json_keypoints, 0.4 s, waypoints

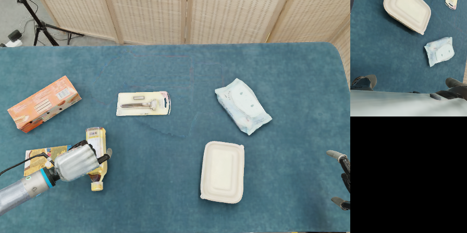R 313 -400 231, 37 39 -84, 84 24 48, 106, tips -25 74 128, -40 170 125, -35 78 85, -49 75 73, -66 69 67. L 400 243 85, 52 8 -85, 16 -99 0, 96, tips 1 77 129, 19 163 135, 23 79 99, 39 77 85, 54 69 73. Camera 212 -23 867, 38 1 -93, 1 -100 0
{"right": {"points": [268.3, -446.8, 331.7, 260.0, -415.1, 200.2, 366.3, -385.4, 261.0], "thumb": [-24.7, 73.8, 128.5], "index": [-39.6, 169.8, 125.2], "middle": [-35.4, 77.5, 85.2], "ring": [-49.5, 74.7, 73.0], "little": [-66.0, 69.5, 67.5]}, "left": {"points": [337.1, 233.3, 187.0, 409.1, 186.0, 85.4, 390.6, 300.5, 85.1], "thumb": [0.7, 76.8, 128.7], "index": [19.1, 163.2, 135.0], "middle": [23.4, 78.7, 98.8], "ring": [38.7, 76.8, 85.0], "little": [53.6, 69.2, 73.0]}}

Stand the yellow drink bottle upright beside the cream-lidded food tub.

{"left": {"points": [337.3, 231.3, 174.3, 408.4, 184.2, 72.3, 391.1, 297.3, 72.2], "thumb": [0.6, 77.5, 128.4], "index": [19.0, 162.4, 135.3]}}
